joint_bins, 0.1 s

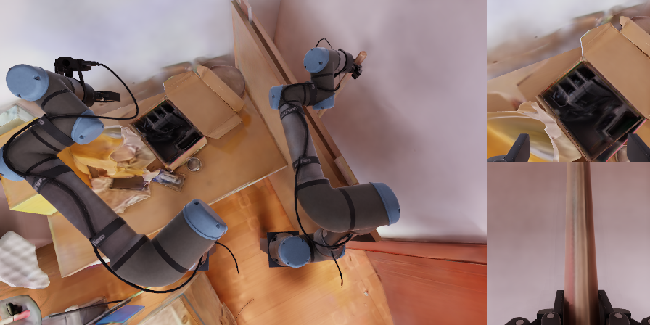R joints -84 -106 -80 -55 36 -124, 709 -498 1247, 38 -75 -54, 90 44 2, 31. L joints -46 -88 -77 -85 73 41, 539 449 1294, 46 1 -89, 0 -100 -1, 87. Camera 70 -1 1995, 30 -3 -95, -4 -100 2

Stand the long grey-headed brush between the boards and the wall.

128 128 125 132 128 128 0 128 128 128 128 128 128 254
